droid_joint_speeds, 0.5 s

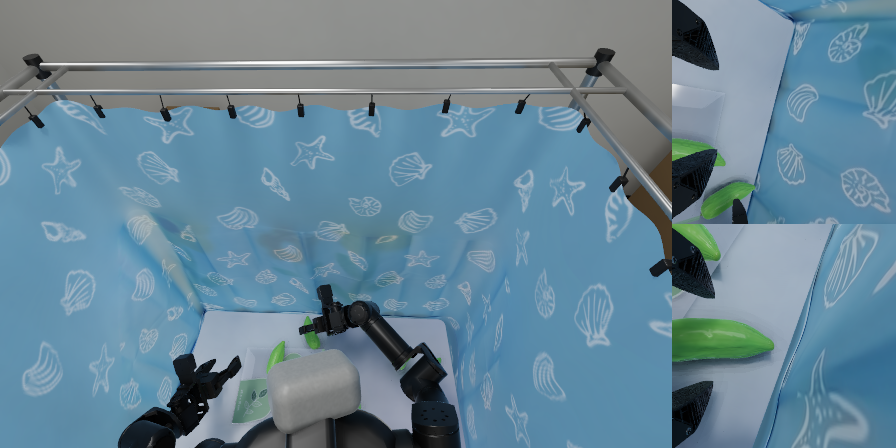R joints -40 -14 42 -77 -90 60 -42, 475 43 55, 24 41 -88, 28 -90 -34, 82. L joints 60 43 40 -147 80 32 22, 337 318 202, 77 -16 -62, -1 -97 23, 79. Camera -47 -55 1313, 64 -2 -77, -6 -100 -3

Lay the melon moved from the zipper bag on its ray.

[-0.06, 0.00, 0.19, 0.12, 0.02, -0.17, 0.14, 0.66, 0.00, 0.00, 0.00, 0.00, 0.00, 0.00, 0.00, 0.13]
